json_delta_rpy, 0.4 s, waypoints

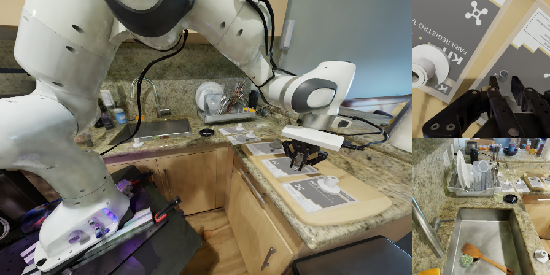R 552 -448 207, 0 0 -100, 11 99 0, 21. Camera 41 -440 534, 66 60 -46, 66 -75 -2

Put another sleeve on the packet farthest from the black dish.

{"arm": {"position": {"x": 1.8, "y": 20.5, "z": 57.4}, "rotation": {"roll": 0.2, "pitch": 0.0, "yaw": -2.2}, "grip": 0.51}}
